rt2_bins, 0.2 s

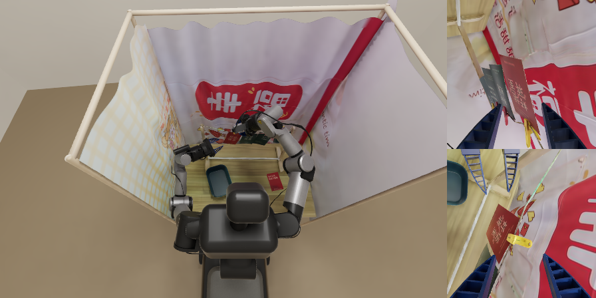R 553 -38 485, 35 45 -82, 80 31 51, 55. L 537 84 343, 54 -79 -28, 83 46 30, 46. Camera -108 45 1456, 47 1 -88, -1 -100 -2

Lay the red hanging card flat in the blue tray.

0 128 128 128 128 128 128 121 153 103 120 128 128 128 139
